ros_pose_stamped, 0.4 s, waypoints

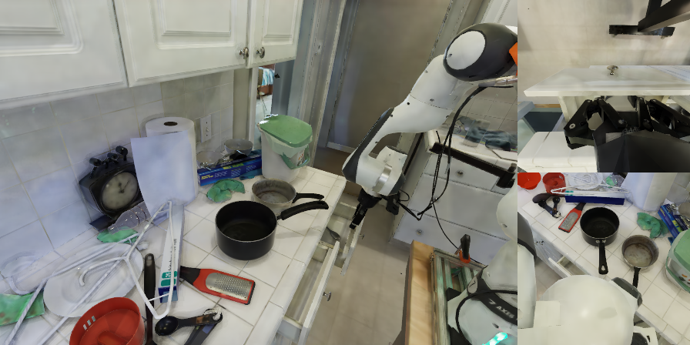R 329 -334 -77, 15 0 -99, -2 100 0, 54. Camera 315 551 585, 40 -76 -51, -86 -50 7
pose: {position: {x: 0.3286, y: -0.3338, z: -0.0774}, orientation: {x: -0.008, y: 0.997, z: 0.000, w: 0.075}}
gripper: {position: 0.0541}

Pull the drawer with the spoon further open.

pose: {position: {x: 0.3397, y: -0.3312, z: -0.0822}, orientation: {x: 0.090, y: 0.993, z: -0.013, w: 0.080}}
gripper: {position: 0.0537}
